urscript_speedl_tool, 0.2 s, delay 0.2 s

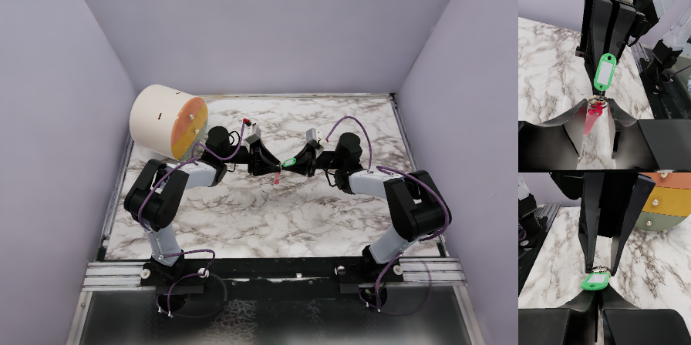R 83 766 465, -100 1 2, 2 2 100, 2. L 53 763 469, 100 1 -3, -3 -28 -96, 29. Camera 954, 0 87 50, 100 0 0

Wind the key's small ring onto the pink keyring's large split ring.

speedl(in_tool([-0.002, -0.005, 0.003, 0.00, 0.00, 0.00]), a=5) # right
rq_move(255) # right
speedl(in_tool([-0.004, 0.012, 0.001, 0.01, 0.00, 0.72]), a=5) # left
rq_move(202) # left
